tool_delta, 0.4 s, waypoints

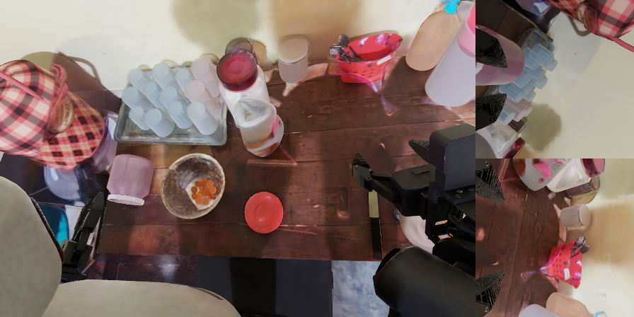R 159 535 207, -14 61 78, 98 1 17, 92. L -512 564 150, 18 10 98, 82 -56 -10, 37. Camera 716, -23 91 36, 97 24 0

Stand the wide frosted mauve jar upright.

L429505487500514478499
